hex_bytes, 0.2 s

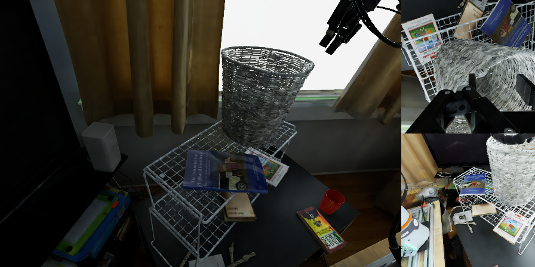R 357 157 613, -44 88 -17, -73 -46 -51, 55. Camera 871, 3 61 79, 100 -5 0

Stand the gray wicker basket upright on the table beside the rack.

5657557C39DF844887611
